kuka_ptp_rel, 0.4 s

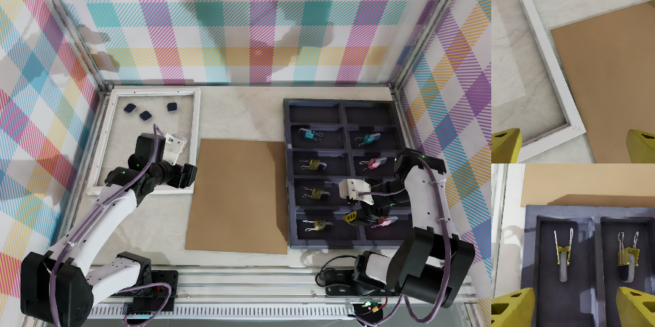R joints -19 71 52 -81 -38 -113, 174 -256 151, 6 63 -78, 100 -2 7, 56. L joints -17 63 45 -31 4 4, 295 205 163, 60 -25 -76, -38 -93 0, 73. Camera -167 10 960, 51 0 -86, 0 -100 -1

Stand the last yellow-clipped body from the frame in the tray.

R: PTP_REL {A1 0.05, A2 -0.02, A3 0.16, A4 -0.26, A5 -0.07, A6 0.18}
R: GRIP(56.0)
L: GRIP(72.5)
